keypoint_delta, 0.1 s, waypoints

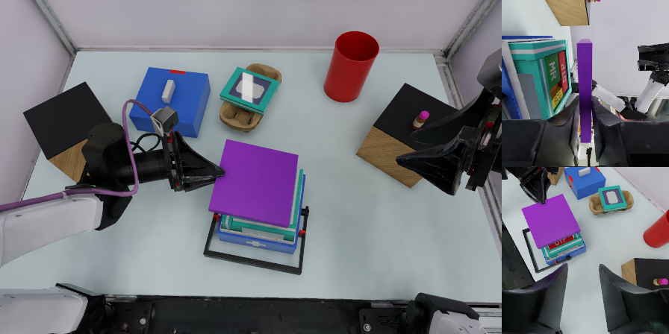R 218 372 218, -75 38 55, 59 0 81, 45. L -71 530 258, 96 12 25, 13 -99 -3, 16. Camera 707, -1 89 45, 100 1 0

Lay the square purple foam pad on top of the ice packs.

R500499500496501495501501503 L499529499497516502502485500
